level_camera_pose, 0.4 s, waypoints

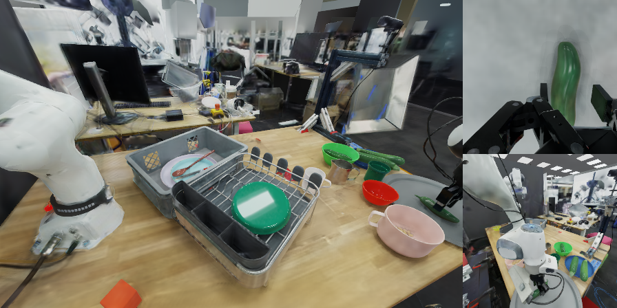R 727 478 427, 0 100 0, -95 0 -32, 50. Camera 520, 1 55 83, 100 -2 0
R682619357500600500405500468050

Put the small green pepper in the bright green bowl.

R682625357501600500405501468051
